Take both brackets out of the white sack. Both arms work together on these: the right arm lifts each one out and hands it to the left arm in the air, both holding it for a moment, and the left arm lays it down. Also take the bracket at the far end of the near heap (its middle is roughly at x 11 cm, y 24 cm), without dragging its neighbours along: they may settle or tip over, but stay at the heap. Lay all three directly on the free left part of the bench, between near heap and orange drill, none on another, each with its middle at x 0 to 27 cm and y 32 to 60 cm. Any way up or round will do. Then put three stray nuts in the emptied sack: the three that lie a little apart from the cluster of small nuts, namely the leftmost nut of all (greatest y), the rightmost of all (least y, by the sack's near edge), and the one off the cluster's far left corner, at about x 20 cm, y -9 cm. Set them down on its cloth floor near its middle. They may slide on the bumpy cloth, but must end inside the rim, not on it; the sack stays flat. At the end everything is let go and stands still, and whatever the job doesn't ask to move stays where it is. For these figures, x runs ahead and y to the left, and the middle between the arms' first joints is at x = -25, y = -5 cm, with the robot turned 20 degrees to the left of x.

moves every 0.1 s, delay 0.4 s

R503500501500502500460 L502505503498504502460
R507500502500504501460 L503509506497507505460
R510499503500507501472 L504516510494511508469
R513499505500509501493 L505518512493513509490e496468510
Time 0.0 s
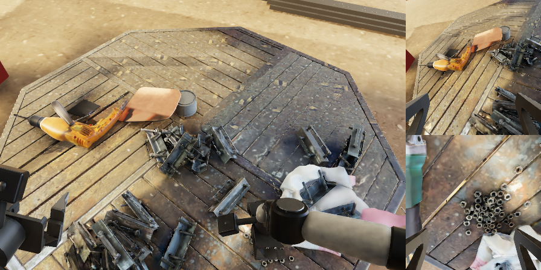C550 R535689324499600500496500600089e593602273 L430618320504539592595526485089e408609197

R515500504500510501500e499489496 L506519514493515510500e496462514
R518500505500511501500e499486495 L507524513492515509500
R518497507501511501500 L506525513491515510500
R515494511502511502500 L507523513491516510500
R517498507500512502500 L507522513492516510500
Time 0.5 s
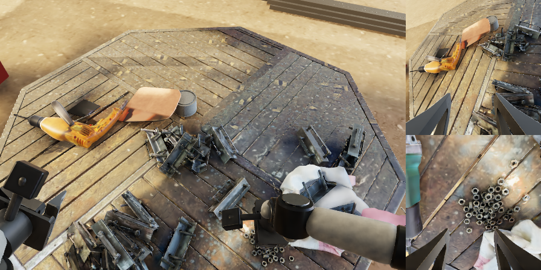C550 R538688325496600500505500600047e594601272 L433624324515547587588534467045e406601200

R519500505499512502500 L507523513492515510500
R520501504500512501500 L508524512492516510500
R520500505500512501500e499491495 L508523513492516511500
R520500505499512501500e499491496 L508523513492516511500e495483540
R518497508501511502500 L509521514492516510500e494488540
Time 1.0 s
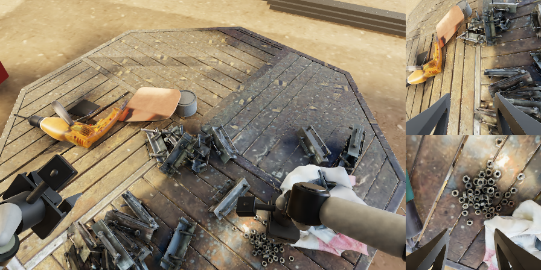C550 R545687328493600501524501597047e594597270 L436634330528562573569540440046e404585213

R515495512503511502500 L507528510490515508500
R517499507501512502500 L505533507489515509500
R519501506500512502500 L508522513492516510500
R518501505500511502500 L510519515493517510500
R518501505500511501500 L510521514493517510500
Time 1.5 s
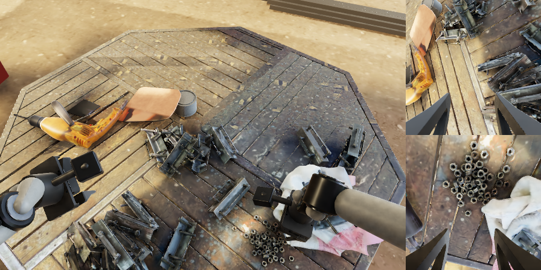C550 R553687330490600502543503590047e594595268 L440644337533577555542541419046e403574231

R517501506500512502500 L508522513492516509500
R518502506500512502500 L510521513492516509500
R519502506500512501500 L509521513492517510500
R518502505500512502500 L510522513492517510500
R517502506500511502500 L510522514492517509500
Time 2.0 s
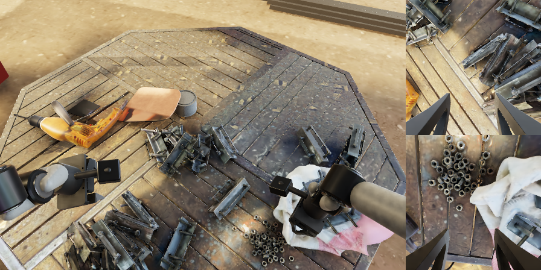C550 R561687333488599504559504581047e595594266 L443657342530589534512532406046e405570251

R519503505500512502500 L510522513492517509500
R518503506500512502500 L510522512492516509500
R518503506501511502500 L510522512492516509500
R518503507501511501500 L511522513492517509500
R517503506500512502500 L510522513492517510500
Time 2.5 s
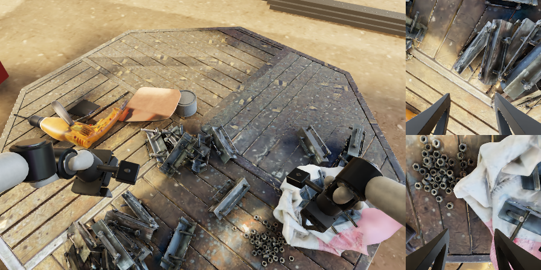C550 R569687336485599506574507567047e595594266 L446667349521597513480517403046e410572270

R517503507500512502500 L511522513492517509500
R517504506500511502500 L511522512492516509500
R515504505500510501500 L510521512493515509500
R509503504501507501500 L508515507495510505500
R506502504501505501500 L508512506496509504500
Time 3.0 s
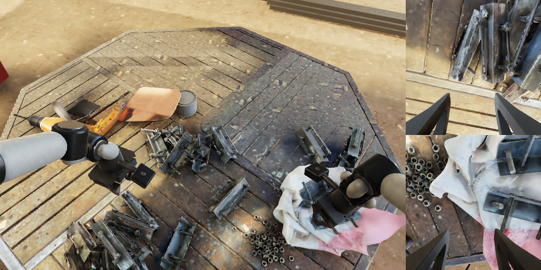C550 R577688339484598509585510551047e596595266 L449677355505600495453498412046e419578287

R507502504501505501500 L504511507496509505500
R509502505501506501500 L505511508496509504500
R505501505500504501500 L508509504496507503500
R504501504500503501500 L505507504497505503500
R503501503501503501500 L503506504498505502500
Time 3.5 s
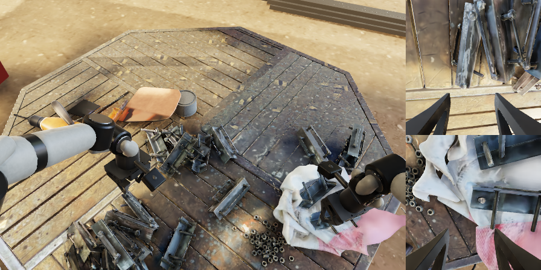C550 R582689340483598511591511539047e596596267 L451685360490598485438483424046e427586297

R504502501500503501500 L503505504498505501500
R505502501500503500500 L502505503498504502500
R505501503 L503505503498503502500
R503501502500503500500 L504505503498504502500
R503502502 L503504502499503501500
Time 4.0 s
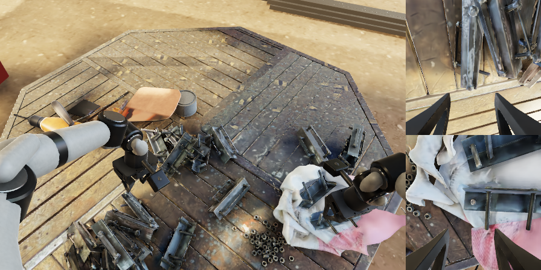C550 R584690341482598512593513534047e596596267 L453689362483597482432475431046e432591302

R501501501 L502502501
hold
hold
hold
hold
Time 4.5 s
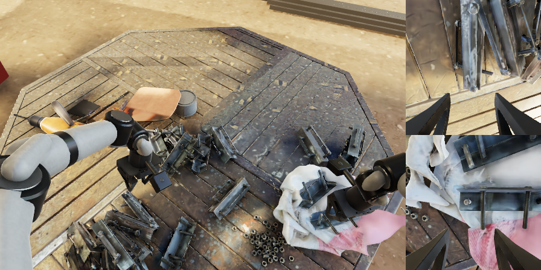C550 R586690342483598513594513530047e596597268 L454691363479596480429471435046e435593304

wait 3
R500512502 L497513497
R499524504 L494526494500501500500
R496531504 L493534492
R495527505 L491533491
R497516504 L494520495
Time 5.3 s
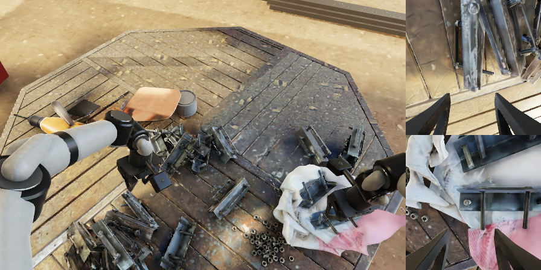C550 R586690342483598513595513530047e596598268 L454691364479596480429471436046e435594304

R499513503 L495515497
R499513504 L495515498
R499511503 L495512498
R498509504 L495512496
R499508505 L495511499
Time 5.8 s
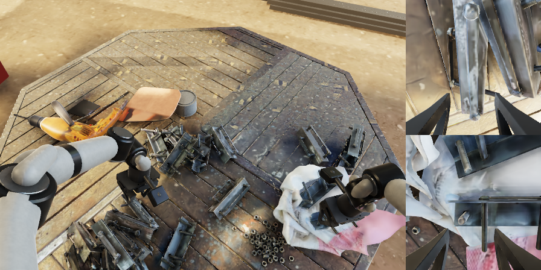C550 R585701343482598511595514529047e596604272 L452703360479596479428471437046e434600306

R499509504 L495511499
R499506503 L496508498
R500504504 L497506498
R500504504 L497505500
R499505504 L496506499
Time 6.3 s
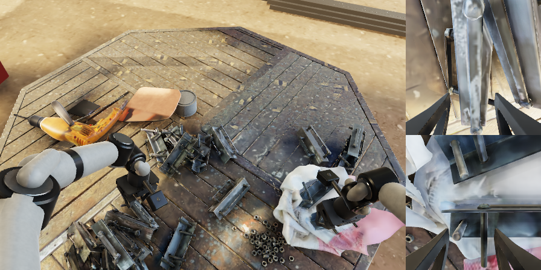C550 R584706344482598511595514529047e595607274 L451709360479596480428471437046e434603306

R499505503 L496507498
R500505503 L495507499
R500504504 L496507500
R500504503 L497505500
R500503501 L498502499
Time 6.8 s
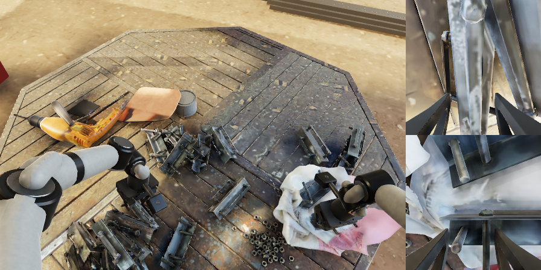C550 R584709344482598511595514529047e595609274 L450711359479596480428471437046e434605306

R500502501 L498501500
R500502501 L497500500
R500502501 L498500500
L498500500
L498500500
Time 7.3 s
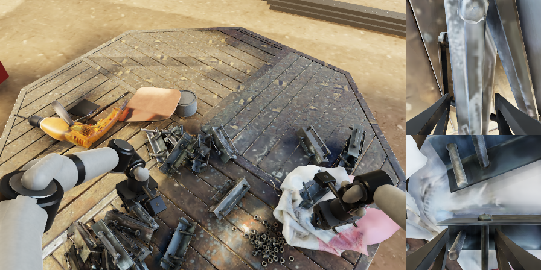C550 R584710345483598512595513529047e595610275 L450713359479596480428471437046e434606307

hold
hold
R500500500500499501460 L500500500500500500460
R500501499500499501460 L500500500500500500460
R498500499500500501466 L500500500500500500467
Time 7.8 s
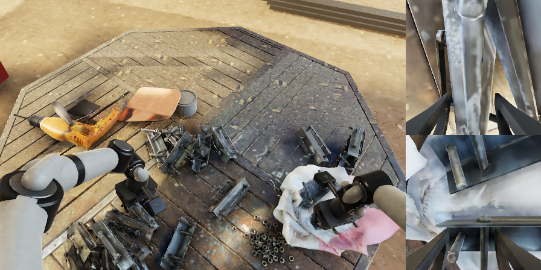C550 R584710346483598513595513529047e595610275 L449713359479596480428471437046e434606307

R499500499500500500470 L500500500500500500469
R500500499500500500470 L500500500500500500469
R501500499500500500470 L500500500499501500469
R500487499 L501500501502500497490
R499474499 L502499502506500493490
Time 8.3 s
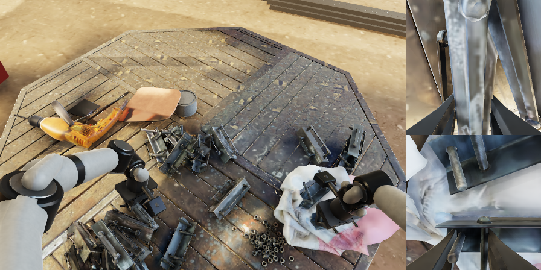C550 R584710346483598513594513530031e595610275 L449713359479596480428471437032e434606306

R497463500500500502490 L502498502508500491490
R500455506502500502490 L500498501507500492490
R501454508503500502490 L499498502506500493490
R492456508503499506490 L500497503507500492490
R485458508503498510490 L500497503507500492490
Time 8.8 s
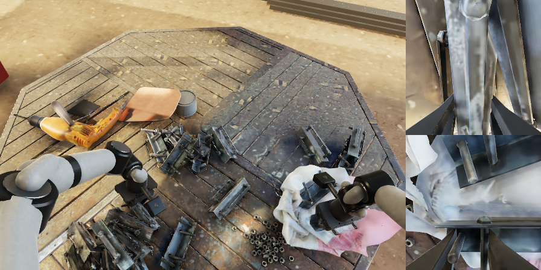C550 R582705343480597511594516531031e595607273 L450713359486598486426481435032e431604305

R484462508504498511490 L499497503507499493490
R483463509504499512490 L499497504507499493490
R480463509504499514490 L500497505508500492490
R483469510505498511490 L499497504507500493490
R482469510505498511490 L500497505507499493490
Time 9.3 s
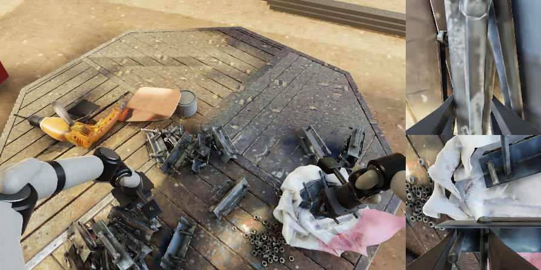C550 R577690345469594512591526533031e596599270 L452713359499600496425497434032e426602303

R479467509505498514490 L500498505508499491490
R483471509505498511490 L499498504506499493490
R481471510505498512490 L500498504507500493490
R476470509505498516490 L503498506509500490490
R470468511506497519490 L505499506510499488490
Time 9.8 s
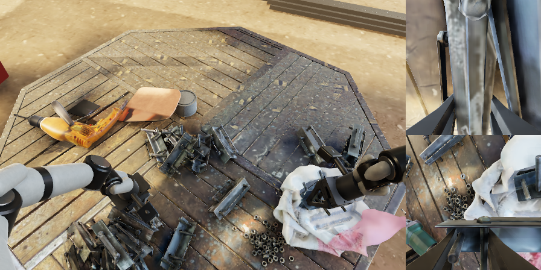C550 R568679346449585514582544535031e596595267 L453713361512599509426515435032e422601300

R471470510506497518490 L504499506510499489490
R470475508505497518490 L510497513510499489490
R468477508505497519490 L516497518510499488490
R469478508505497518490 L517493528508498492490
R469478508505497518490 L516489534504498497490
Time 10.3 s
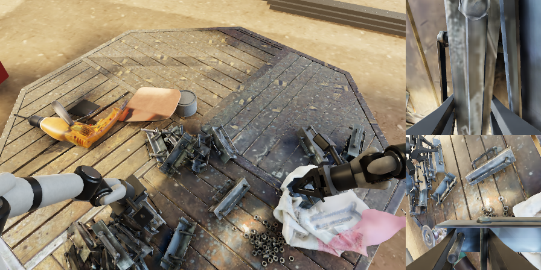C550 R556668348428567516567562541031e596594266 L454713362528593522430536438032e418603298

R478482506504498513490 L514488529502499498490
R479483506503498512490 L504482525503495497490
R478482506504497513490 L490480522503490497490
R476481507505497514490 L484476526505488497490
R478482507504498513490 L475478529506488498490
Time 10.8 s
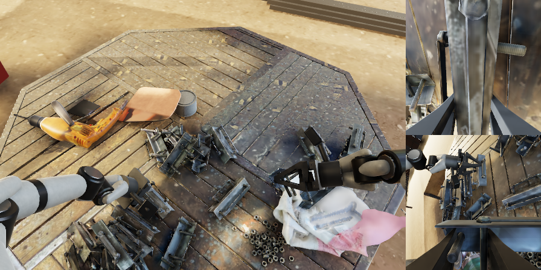C550 R543661350411543516545576546031e596597268 L460711373537586534437550441032e419607299

R478481506504498513490 L472485527506488497490
R477480506504497514490 L468491525505487497490
R477480506504497514490 L462496523504487498490
R477480506504498514490 L463498522504488498490
R478481506504498514490 L465498523505488497490
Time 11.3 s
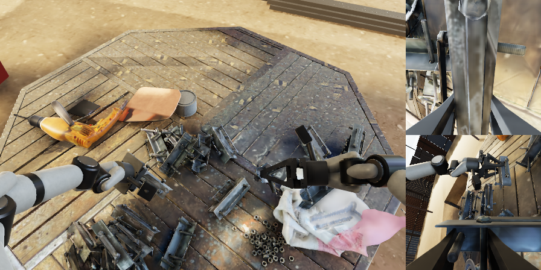C550 R533656352404523515528582550031e596601270 L455705382535583543448556436032e419607299

R486484505503498509490 L478497515504492497490
R485484505504498509490 L479500514503493497490
R484482506504499511490 L478500517504492497490
R483482505504498512490 L474500518504491498490
R485484503503498509490 L481501513503494498490
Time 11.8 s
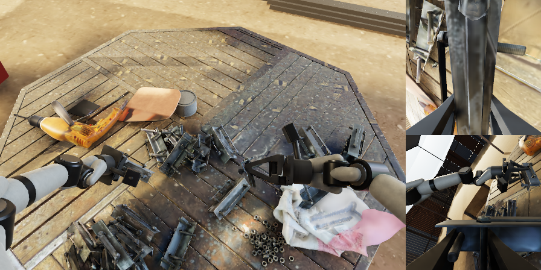C550 R523652353401503512508584553031e596607274 L438705392527579555462561430032e417611299

R489485504503499507490 L493505509502497498490
R492485505503499507490 L500508507
R492486504503499506490 L503509505501500498490
R493486504503499505490 L502506504
R495487504503500504490 L501503505502499499490
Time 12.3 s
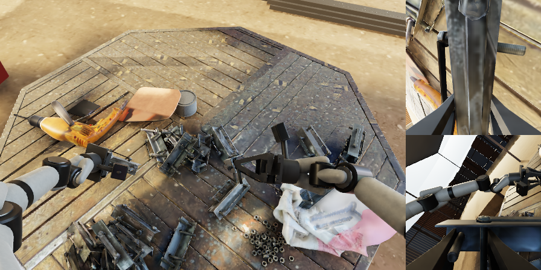C550 R517649354401489510496583555031e595612276 L426707397522576561473565429032e418616300

R495487503503499504490 L500501505
R496488503502499504490 L501501505
R496488503502499504490 L499500505
R496488503502499504490 L499500505
R496488503502500504490 L501500505
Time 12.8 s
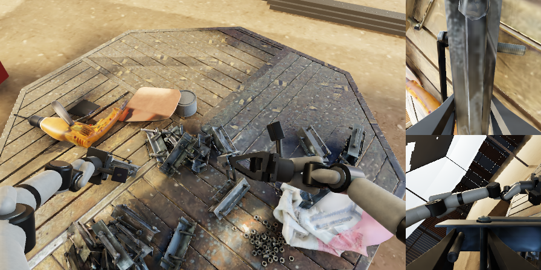C550 R514647355402483509491582556031e594614278 L426712398522576561474565429032e421620302

R497488503502500503490 L503499504
R499490503 L503498503
R499490502 L503498502
R499490502 L503498502
R499490502 L502498502
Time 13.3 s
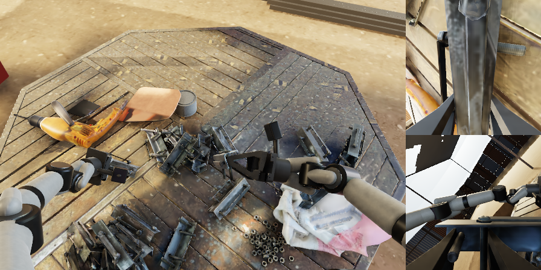C550 R513646355403479508487582556031e593616278 L424714399521575562474566429032e422623303

R499492502 L502498502
R499494501 L502498502
R499496500 L501498501
R500498500 L500498501
L500498501
hold
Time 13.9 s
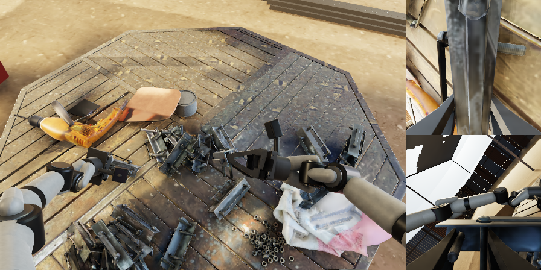C550 R512644355403478508486581557031e593616278 L425714399521575562475566429032e423623303

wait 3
L500499501500499499523
L500499501500499499523
L500499500500500500521
L500503498499500500505
L499505497
L499505496
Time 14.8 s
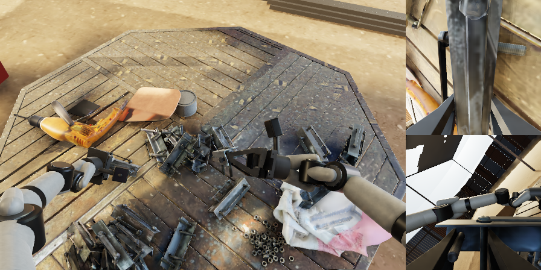C550 R512644355403477508486580558031e593615279 L425712400522574563476567430049e423623303

L499503498
L498498495
L497494491
L492486486
L488475487
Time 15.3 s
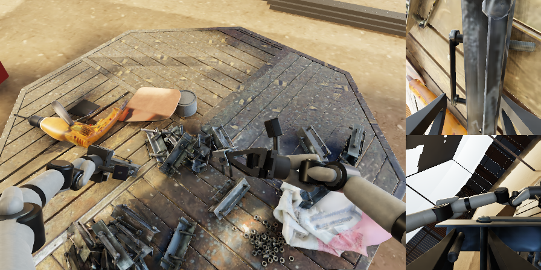C550 R512644355403477508486580558031e593615279 L425712400522574563476567430053e422622303

L495464483502501497500
L504459479501502493500
L517459480500504488500
L528461483500506484500
L534464484499507482500
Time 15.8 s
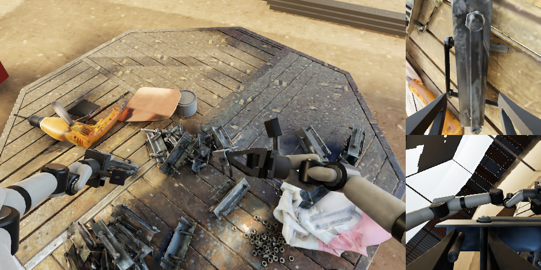C550 R512644355403477508486580558031e593615279 L426707393524575561476566429053e416615298

L535467482499507482500
L534467483499507483500
L535467483499507483500
L537468484499506482500
L538468484499506482500
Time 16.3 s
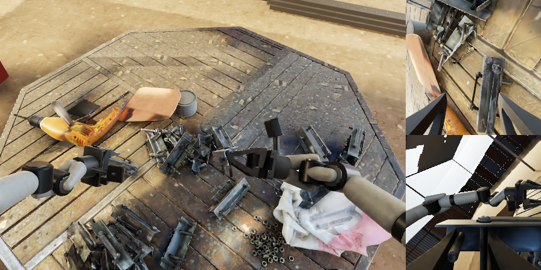C550 R512644355403477508486580558031e593615279 L439690383548566558487570430053e408604290

L535474486499506484500
L531478488500506486500
L526482490500505488500
L528486487498505488500
L531485488498505487500
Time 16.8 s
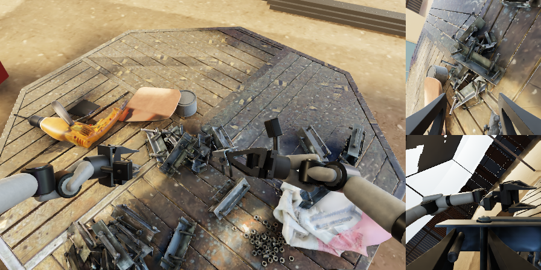C550 R512644355403477508486580558031e593615279 L458675375572548549501571429053e405601287

L531484488499505488500
L533485488500505488500
L535485487499505487500
L534486488499505487500
L533487488499505487500
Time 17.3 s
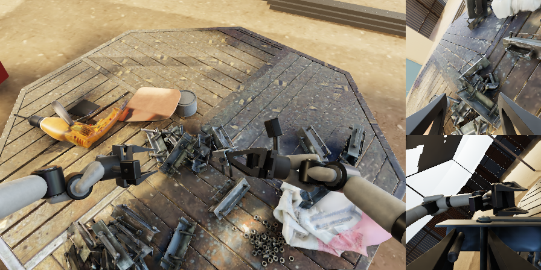C550 R512644355403477508486580558031e593615279 L471666369585533542509568428053e405602287

L530487490499505488500
L527489490499504490500
L521490492499503492500
L517492493500503493500
L515493495500502494500
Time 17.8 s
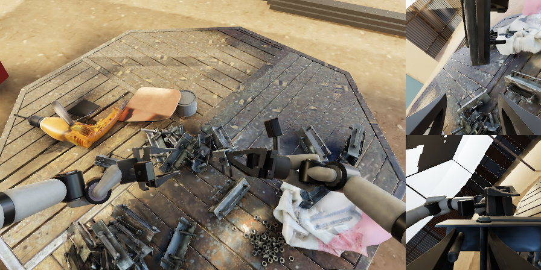C550 R512644355403477508486580558031e593615279 L486660364593515535517565426053e407606290

L514494496500502495500
L512495496500502496500
L510495496500502497500
L509496496500502497500
L510495496500502496500
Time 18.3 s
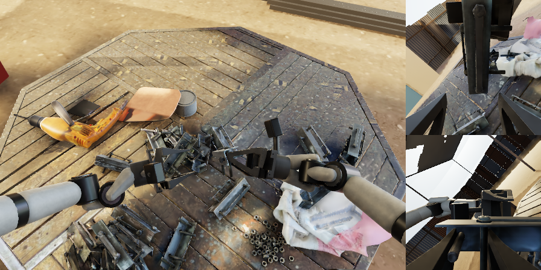C550 R512644355403477508486580558031e593615279 L494656361595504531522562425053e408609292

L510495496500502496500
L507496497e498508499
L504497499e497506498
hold
L498505500
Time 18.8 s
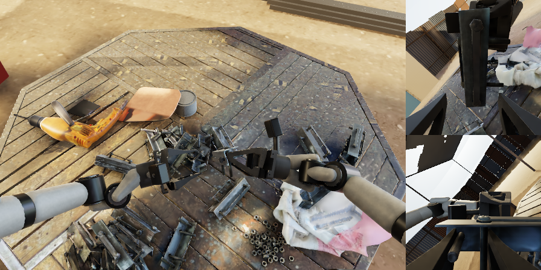C550 R512644355403477508486580558031e593615279 L498655359596500528523561424053e409611293

L499505500
L499504500
L499503500
hold
hold
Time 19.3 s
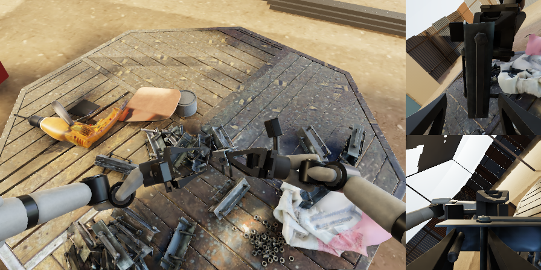C550 R512644355403477508486580558031e593615279 L500652359596495528525560424053e409613293

hold
L510501502500500500519
L519501504500500500519
L517500503500500499512
L516497503
L514498506
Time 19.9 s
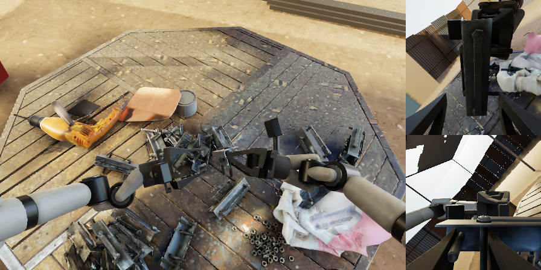C550 R512644355403477508486580558031e593615279 L500654360596497528524560424060e409613294

L513498504
L513497503
L510498504
L510498504e502508502
L507498502e500507500
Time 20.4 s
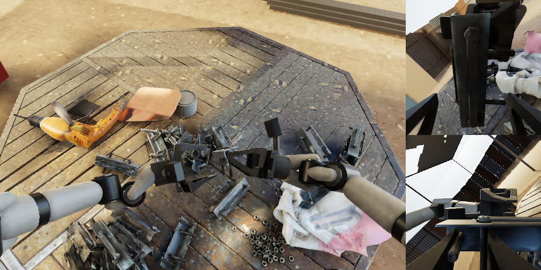C550 R512644355403477508486580558031e593615279 L508655360596498527523560423071e412615296

L507499501
L509499499
L510499500
L509498500
L506498500
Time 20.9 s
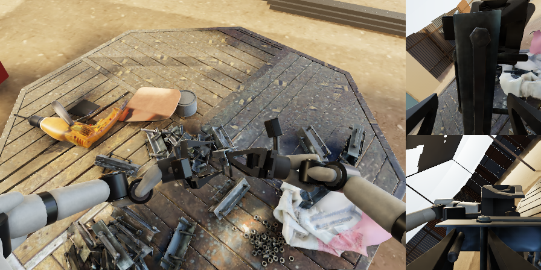C550 R512644355403477508486580558031e593615279 L510655363596497529525560424071e413618297

L503498501
L502498501
L502498501
L502498501
L501498501
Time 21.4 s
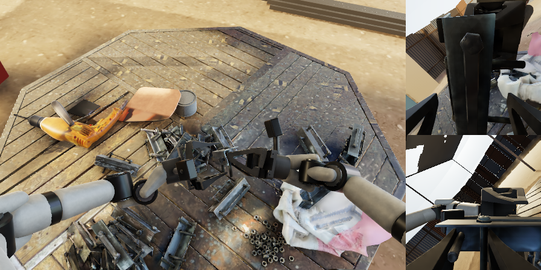C550 R512644355403477508486580558031e593615279 L513655362596497528524560424071e414618298

hold
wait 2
L500499500500500500460
L500500500500500500460
L500500500500500500460
L501501499500501501461
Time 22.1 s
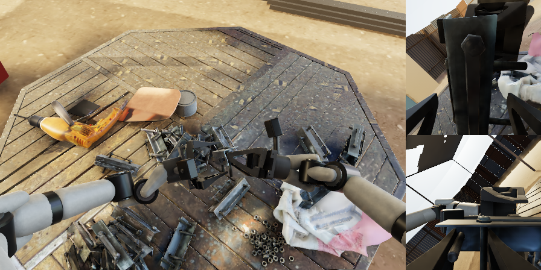C550 R512644355403477508486580558031e593615279 L513654362596497528524560424071e415618298

L501500499500501500464
L501500499499501500464
L501501499499500500464
hold
hold
